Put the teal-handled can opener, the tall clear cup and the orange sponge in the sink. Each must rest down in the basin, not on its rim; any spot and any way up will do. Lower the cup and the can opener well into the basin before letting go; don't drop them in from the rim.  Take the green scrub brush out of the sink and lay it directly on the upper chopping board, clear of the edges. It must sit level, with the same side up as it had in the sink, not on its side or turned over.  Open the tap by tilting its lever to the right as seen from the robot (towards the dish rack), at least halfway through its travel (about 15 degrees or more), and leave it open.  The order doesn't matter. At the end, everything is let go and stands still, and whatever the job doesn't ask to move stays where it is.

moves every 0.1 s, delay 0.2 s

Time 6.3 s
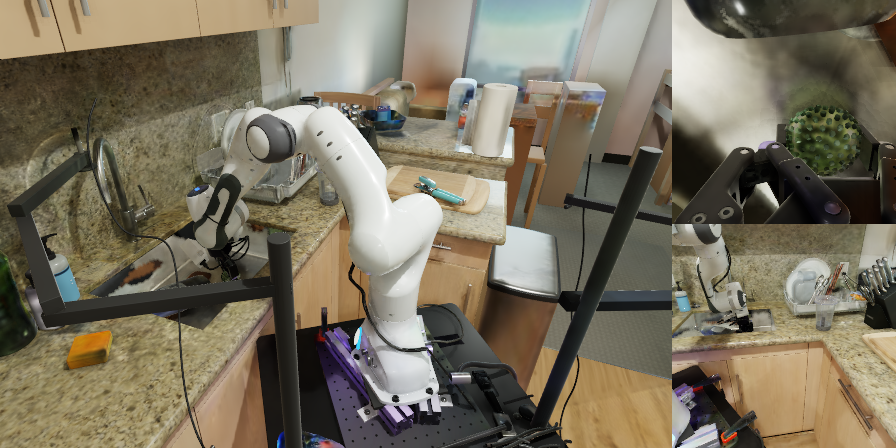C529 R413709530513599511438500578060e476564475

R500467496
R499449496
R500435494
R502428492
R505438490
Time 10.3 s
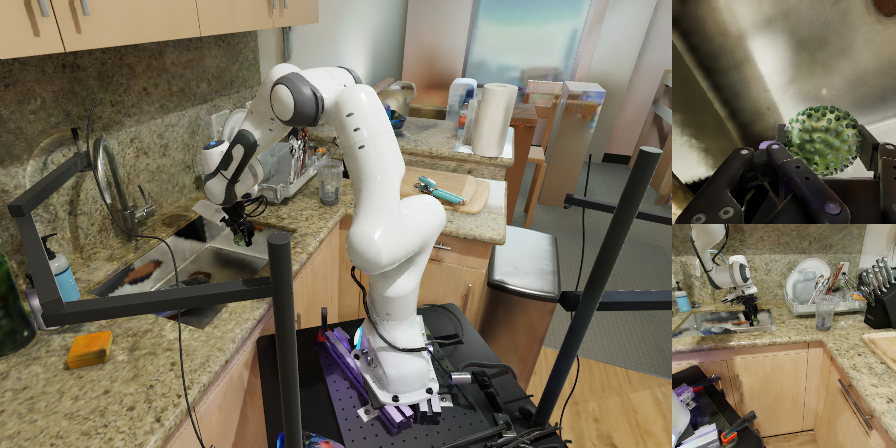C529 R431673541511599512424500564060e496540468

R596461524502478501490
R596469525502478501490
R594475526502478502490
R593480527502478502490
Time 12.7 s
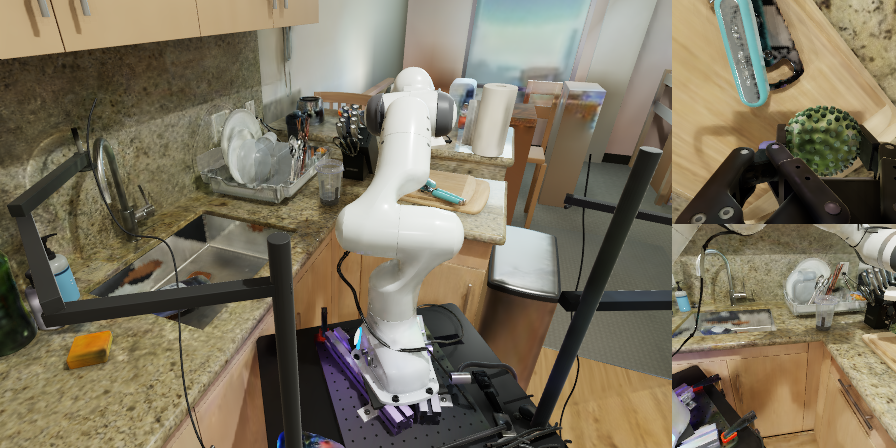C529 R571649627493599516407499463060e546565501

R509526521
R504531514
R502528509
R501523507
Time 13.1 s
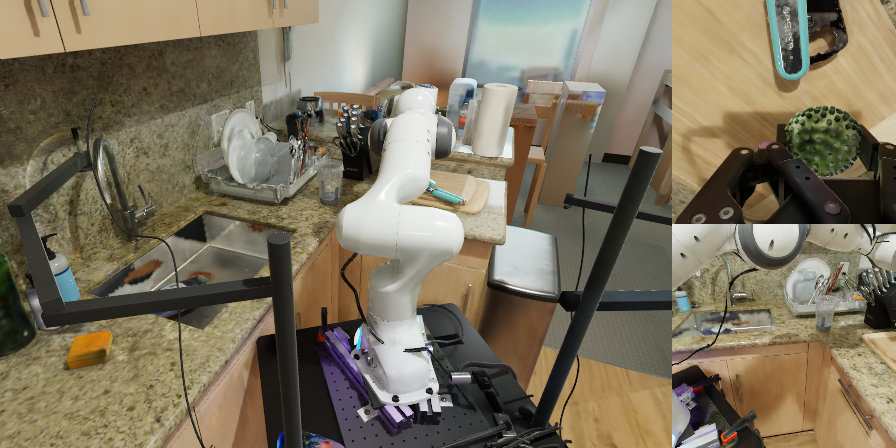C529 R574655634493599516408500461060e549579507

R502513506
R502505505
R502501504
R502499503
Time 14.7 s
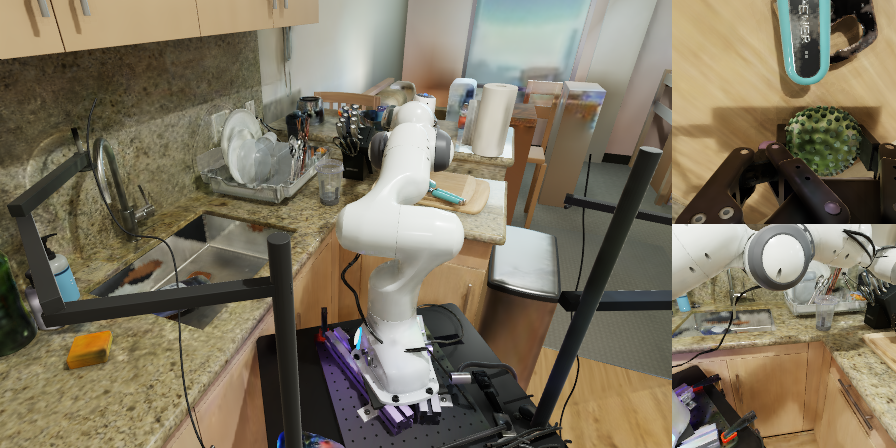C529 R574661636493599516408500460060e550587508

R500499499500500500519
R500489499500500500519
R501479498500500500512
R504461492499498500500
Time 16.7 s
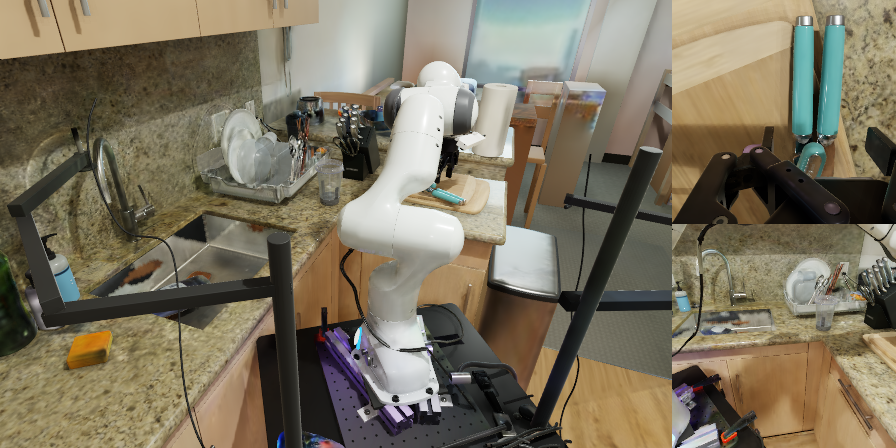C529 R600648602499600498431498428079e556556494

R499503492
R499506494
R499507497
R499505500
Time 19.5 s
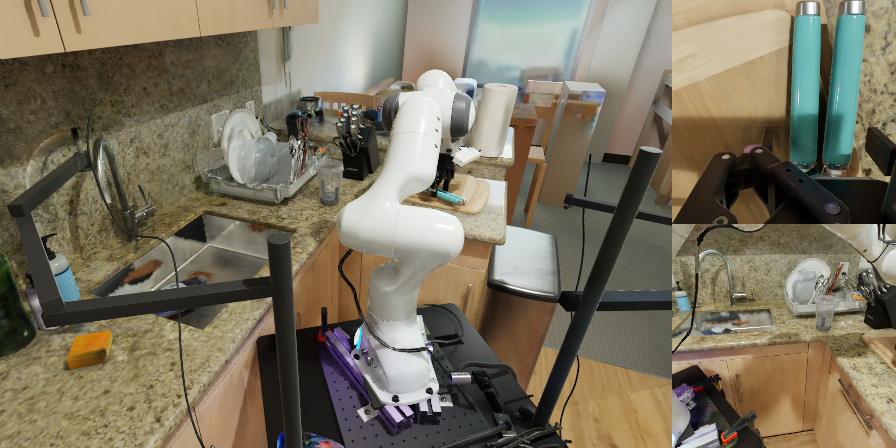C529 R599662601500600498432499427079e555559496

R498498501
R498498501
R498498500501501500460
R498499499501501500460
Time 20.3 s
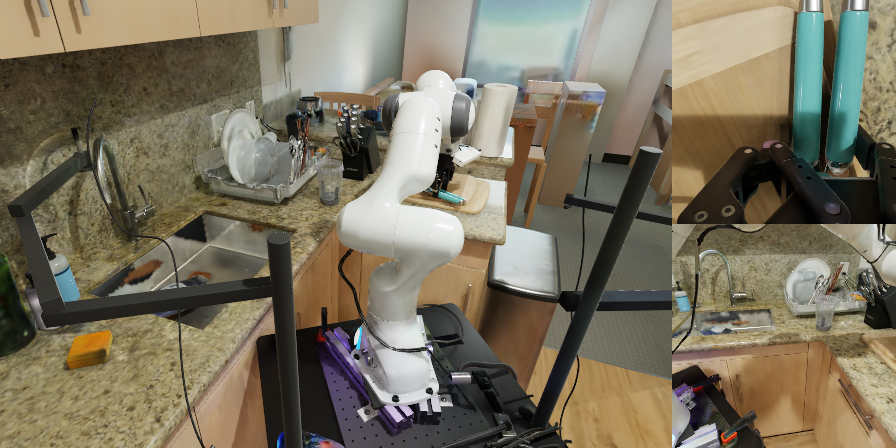C529 R599662602500600500431500427048e555559496

R498500497500501500460
R498500497499500500460
R498492497
R499483498
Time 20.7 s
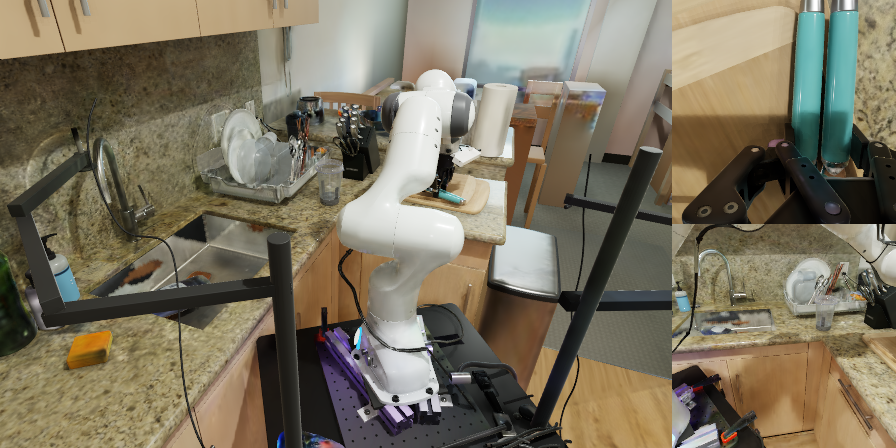C529 R599662602500600500431500428048e555559496

R499469498
R500455498
R501453498
R502456499
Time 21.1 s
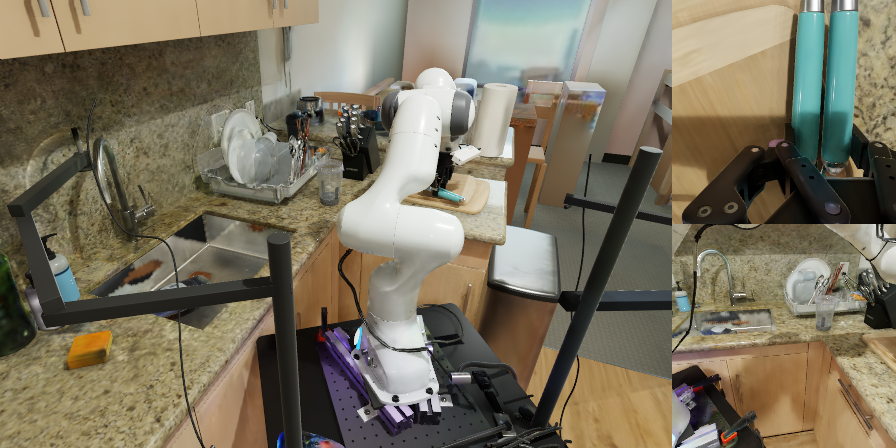C529 R598659602500600500431500428048e554558495

R503470500
R504483500
R505491501
R505495501
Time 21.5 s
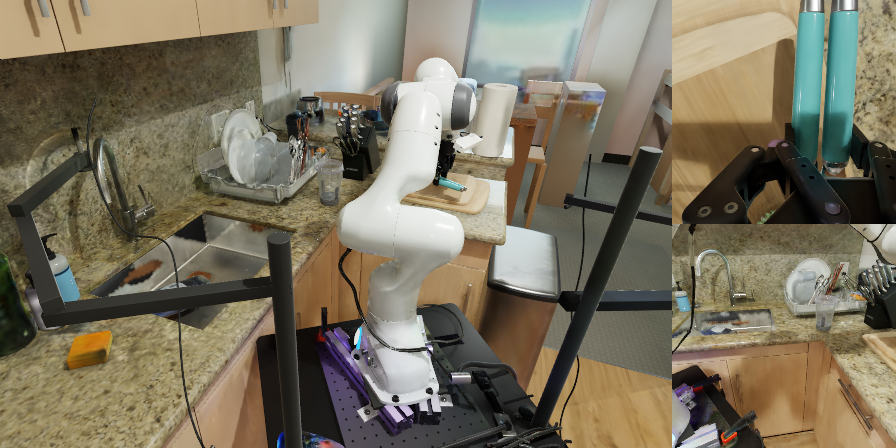C529 R597649601500600501431500428048e554553492

R505495501
R505495502
R506495502
R506496503
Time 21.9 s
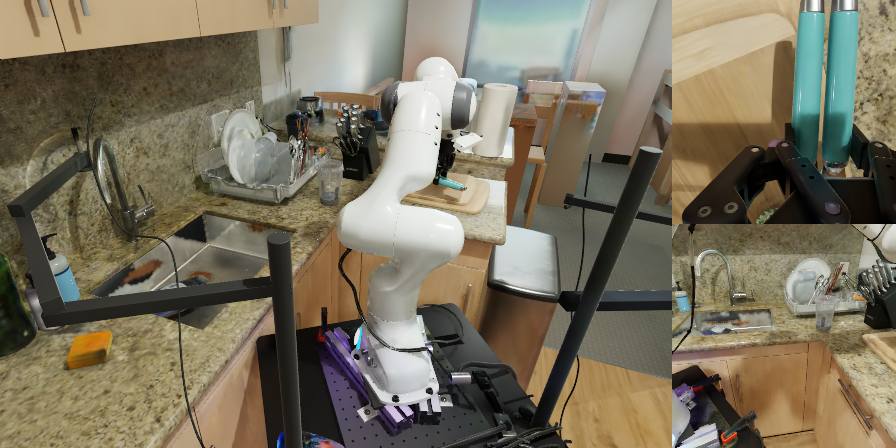C529 R597648601499600500431499428048e553553492

R506499503
R505502502
R504503502
R502503501
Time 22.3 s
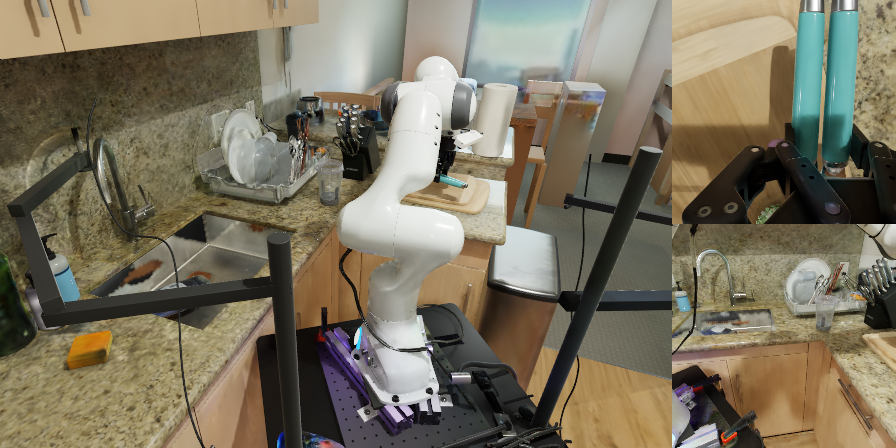C529 R598646601500600499431500428048e554554492

hold
hold
hold
hold
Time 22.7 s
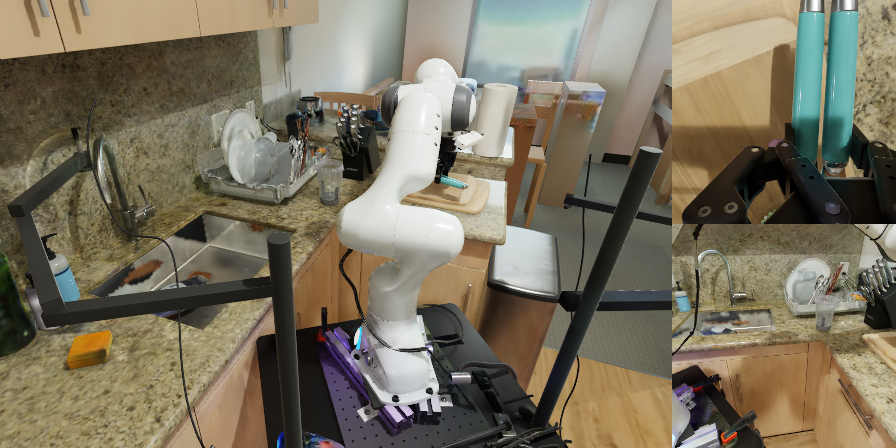C529 R599647602500600499431500428048e554554493

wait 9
R492497497501500501490
R485495494
R466489488502499502490
R448483483504498503490
R427475478506497504490
R413469473507497506490
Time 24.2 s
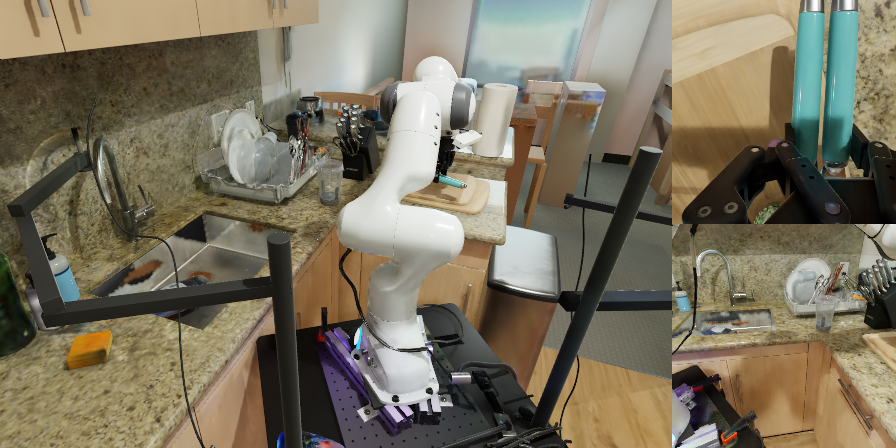C529 R594645600500600499432499427048e551550490

R404467467508497507490
R402466464508497507490
R403469461508498507490
R405471461508498507490
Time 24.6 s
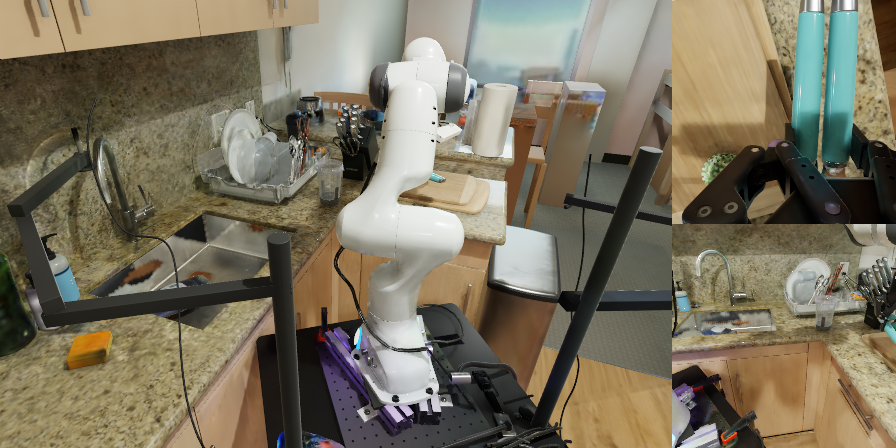C529 R568636595495600503435499424048e543539479

R406476461508498506490
R407479461507498505490
R407486461507498505490
R407491462506498504490
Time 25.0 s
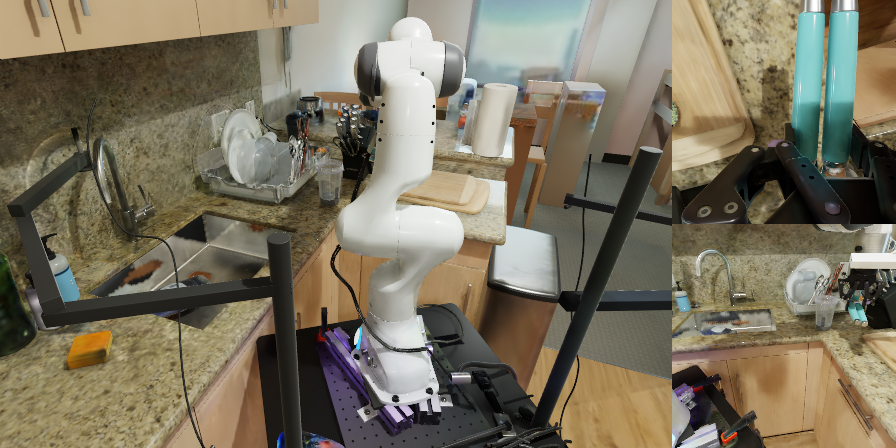C529 R540627584490599507438499422048e536529465

R407499464506499503490
R407504466505499503490
R408512469504499502490
R409517472504499502490
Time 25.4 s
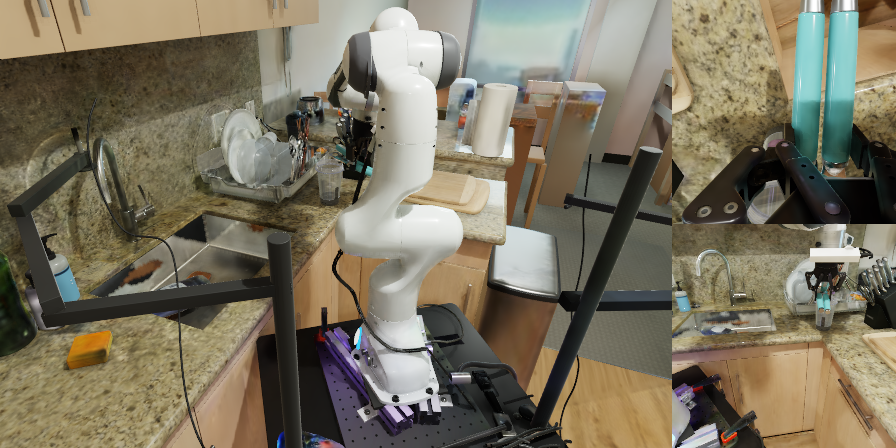C529 R511626573488599509441500420048e530524454

R411523477503500501490
R412528481
R414533486502500499490
R414538490
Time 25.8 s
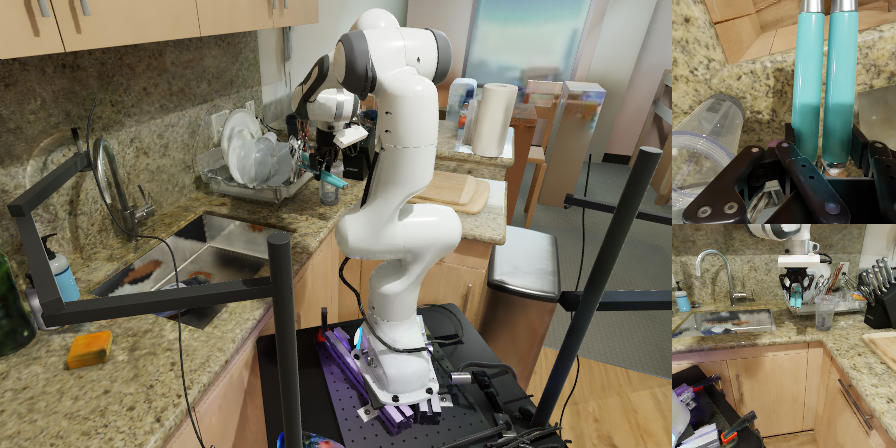C529 R482631563487599509442500419048e526524452

R414545493501499499490
R413549494
R415554494500499499490
R416558493499500499490
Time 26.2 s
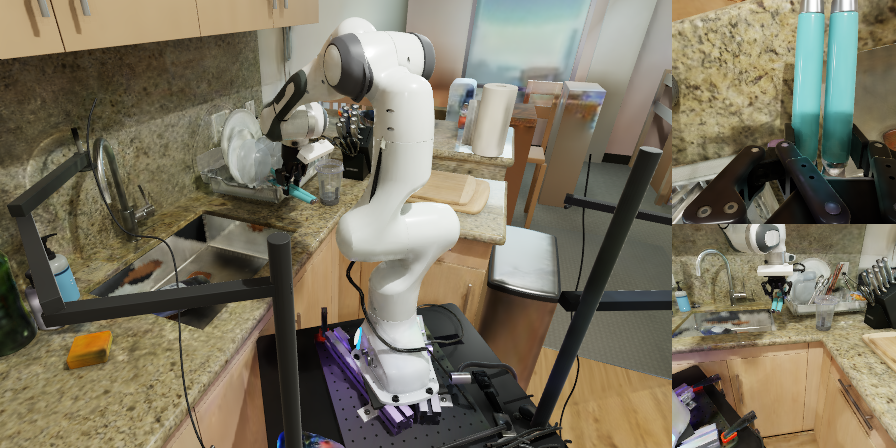C529 R458643555490599509443502418048e519527457

R424565488498499498490
R430571484497499498490
R445578476497498498490
R457583471497498497490
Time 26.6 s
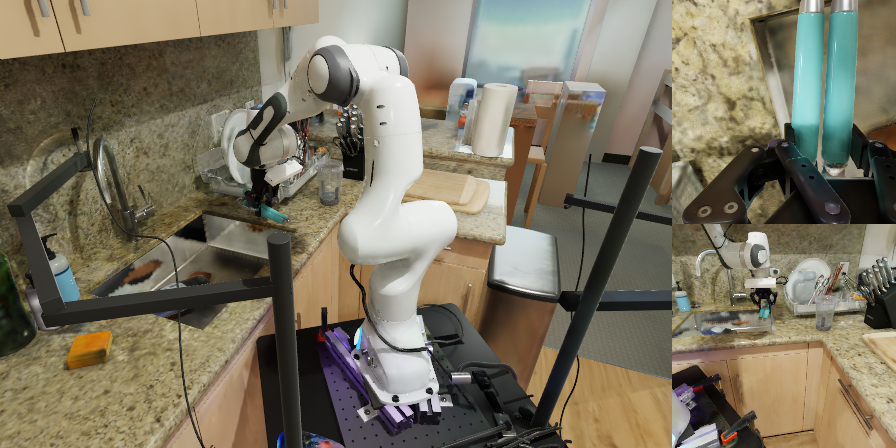C529 R436660547494600506445502417048e510534468

R474585468497498497490
R485585467497498497490
R493576477498499498490
R497568486
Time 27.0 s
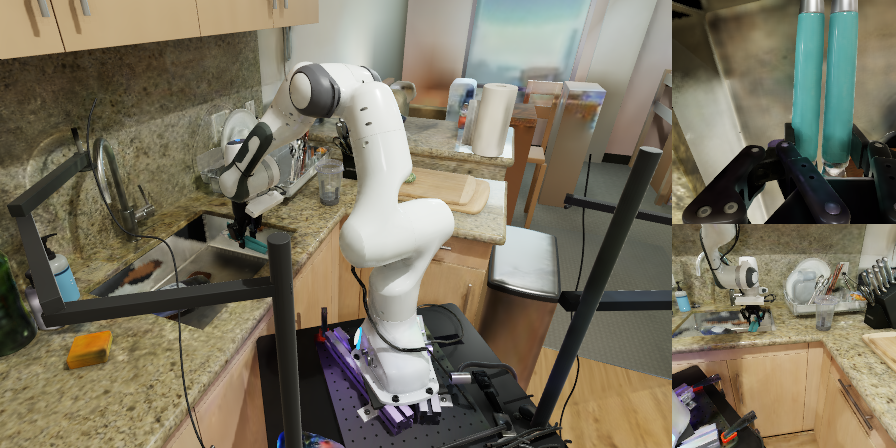C529 R427684534499600500447500415048e500544477

R498555496
R496545503
R494534507
R493526508
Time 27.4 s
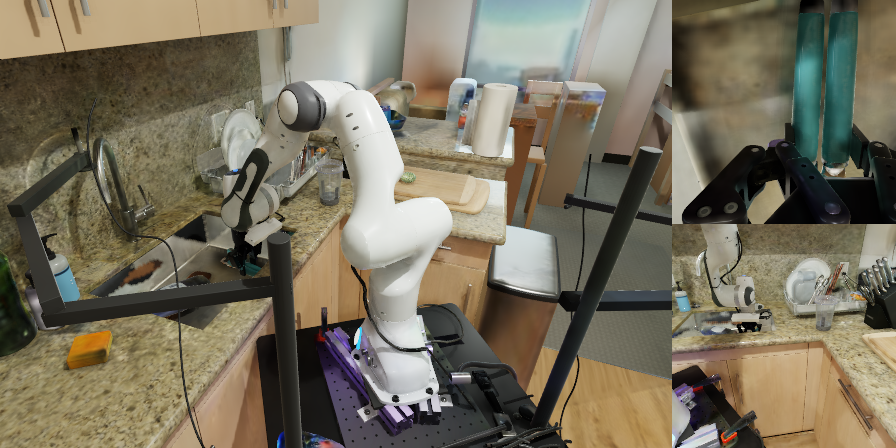C529 R429702529501600498448499415048e494553481

R492517507
R493511506
R493507506
R494505506
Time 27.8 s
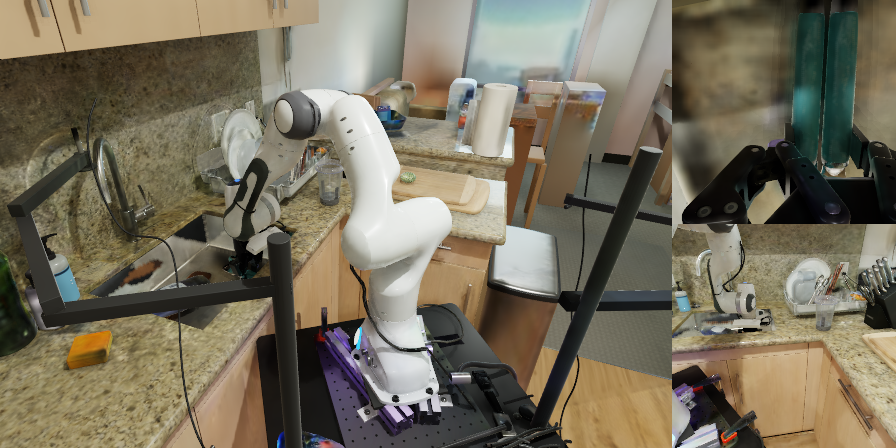C529 R428708529501600498448499415048e491557484

R495505505
R496505504
R496505503
R497504502
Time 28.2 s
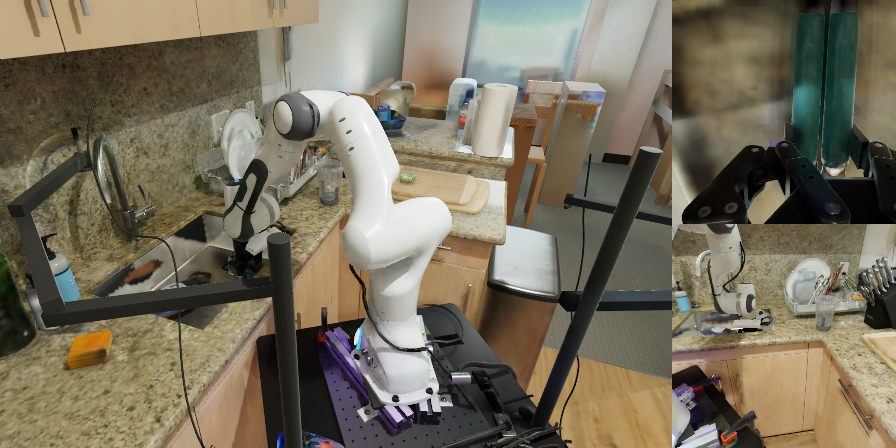C529 R428708530500600499447499415048e491557484

R498502502
hold
hold
hold
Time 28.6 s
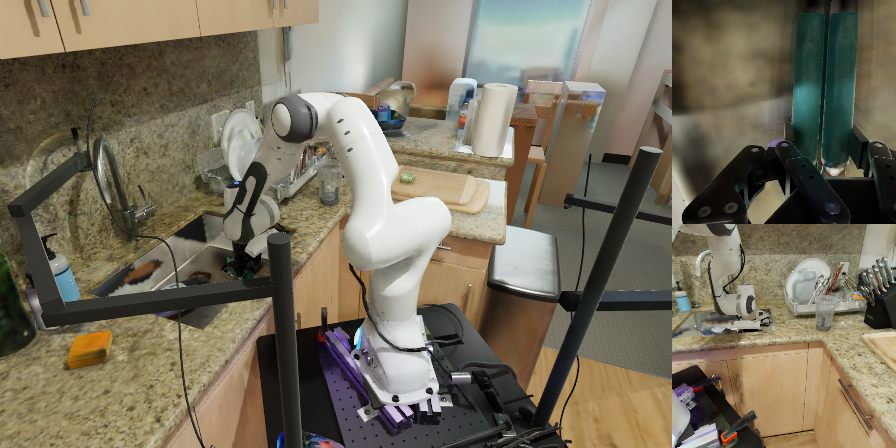C529 R427709530500600500447500415048e490558484

hold
hold
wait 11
R501499499500499499523
R501499499500499499523
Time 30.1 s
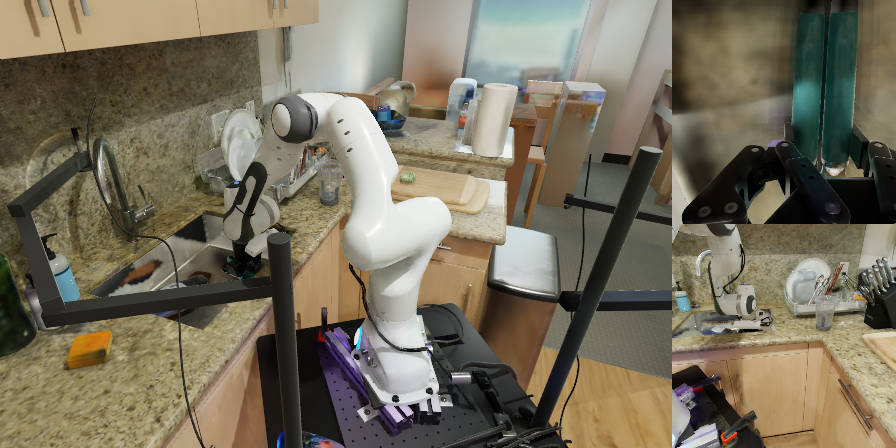C529 R427709531500600500447500415048e490558484

R501490499500500499523
R501481499499500500516
R503460500499500499507
R507443499
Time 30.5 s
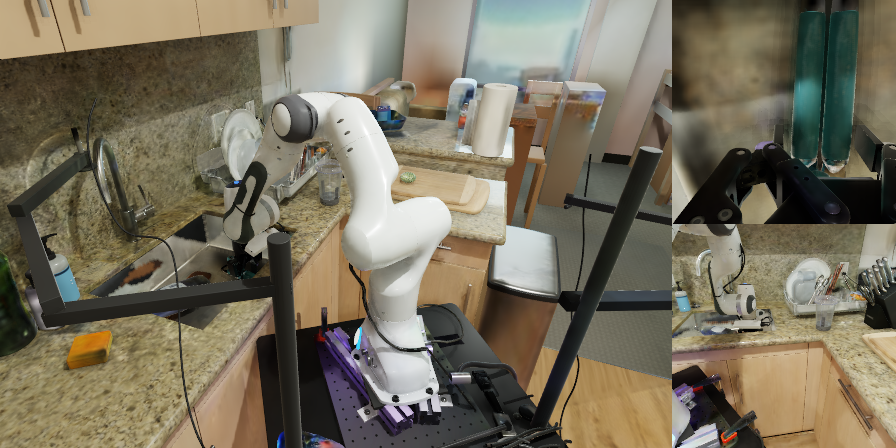C529 R426708532499600501448501415072e491557483

R518425504
R528414509
R539412516497499500500
R546414520497499500500
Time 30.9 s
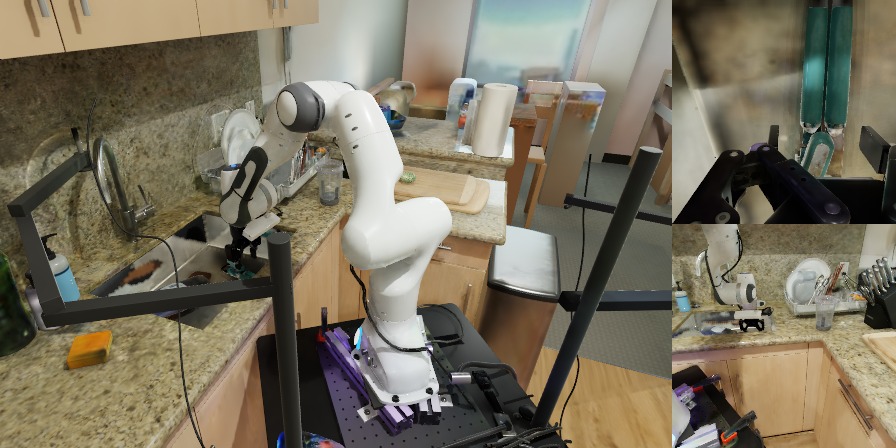C529 R426693535500600503447502415071e495550480

R550419523497499500489
R550424524496499500489
R548427525496498501484
R545428527496498501492
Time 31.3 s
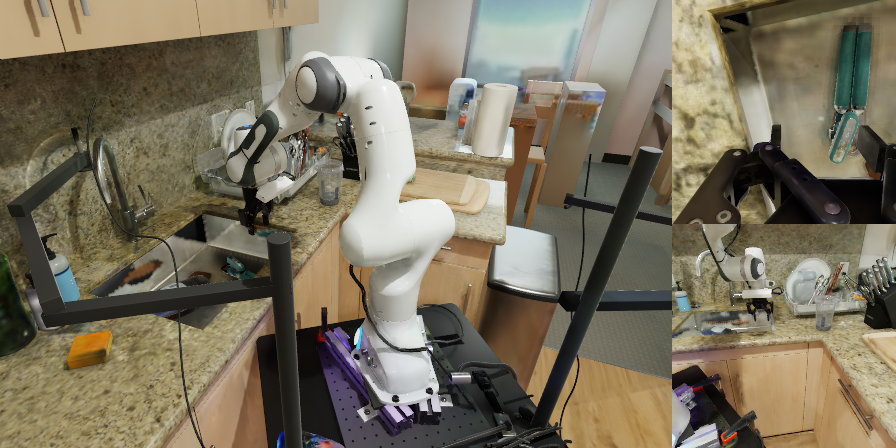C529 R441663548502600503446504416060e508536471

R542429530497498502487
R541430533497498502493
R545438539496498502495
R549445545496498502500
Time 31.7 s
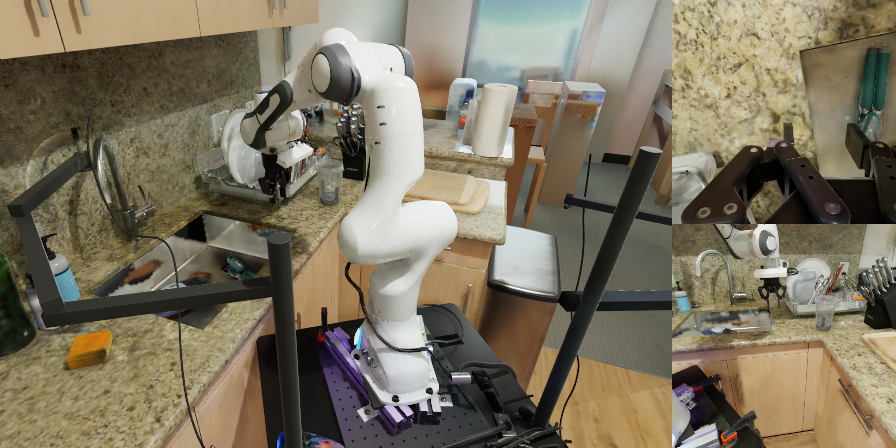C529 R457641559503600504446505416045e516530465

R554460552496498503500
R556472557496498504500
R552486556495497504500
R547497556495497504500
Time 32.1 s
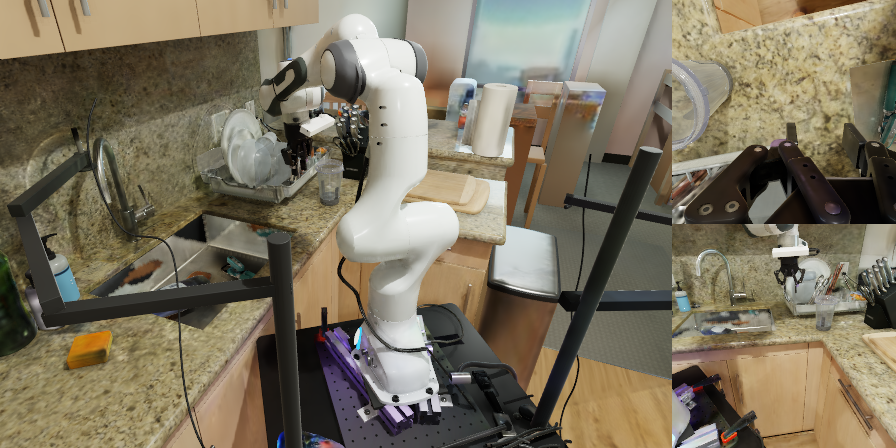C529 R476624574504600504446506416045e520530465

R530509545495497504500
R517516535495497504500
R502515522496497504500
R493511512496497504500
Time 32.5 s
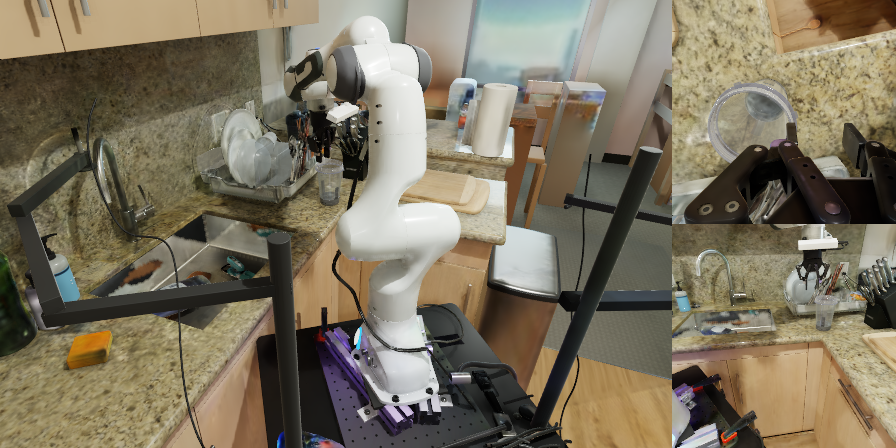C529 R491622587504600503446505416045e523532471

R490507506497497504500
R490504503497497504500
R490503502497498504500
R490504501497498504500
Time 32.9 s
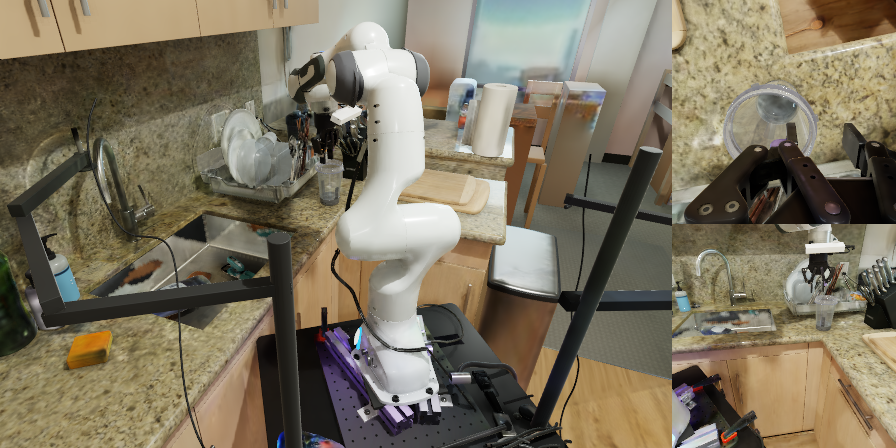C529 R493624591504600502446504416045e523535476

R492504502498498503500
R495504502
R497503501
R498501500
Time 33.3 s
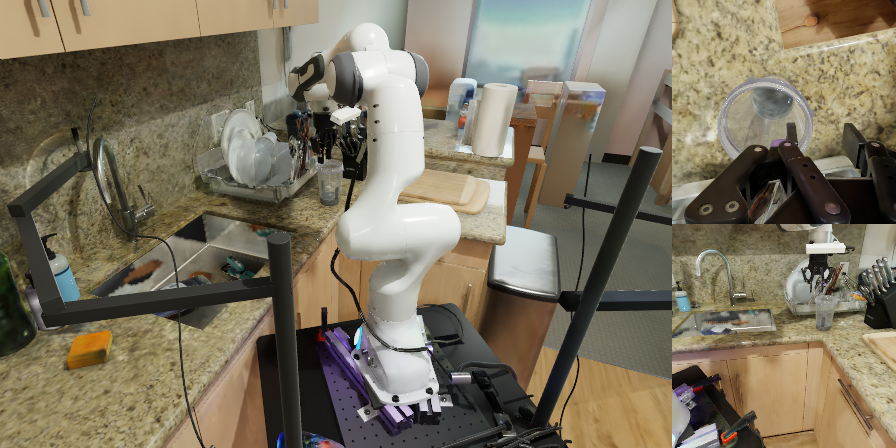C529 R491625591500600500448500415045e523536477

hold
hold
hold
hold
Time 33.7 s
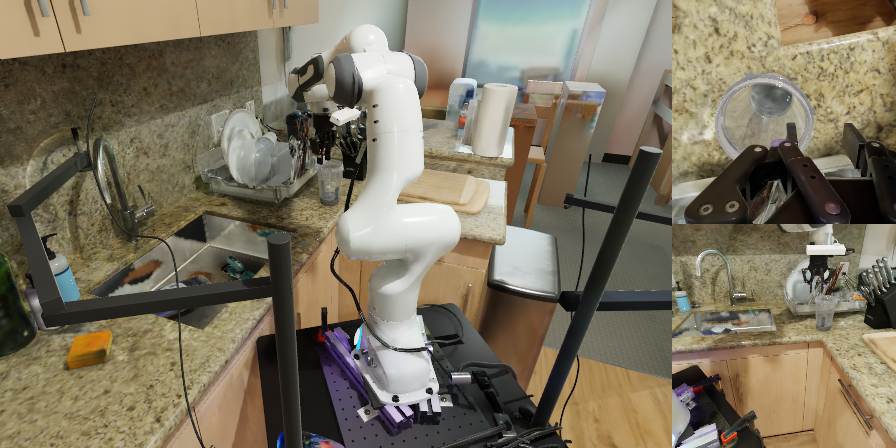C529 R490625591500600500448500415045e523536477

hold
hold
hold
hold
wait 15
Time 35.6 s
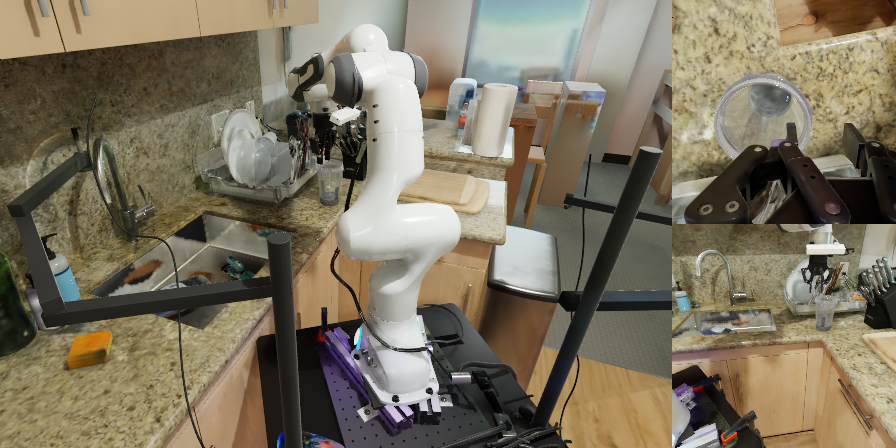C529 R490625591500600500448500415045e523536477

hold
R501510505
R502520508
R501533509
R501543510
R501541511
R501535510
